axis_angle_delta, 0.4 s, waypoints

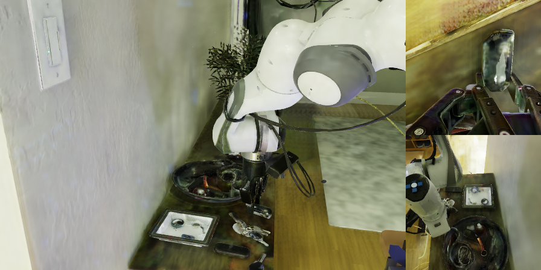R 433 -491 15, 0 0 -100, 41 91 0, 33. Camera 405 508 622, 17 -92 -36, -98 -18 0

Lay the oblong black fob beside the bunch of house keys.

position: 0.0 0.1 0.1; rotation: 0.09 0.49 0.86 0.8; gripper: 0.5
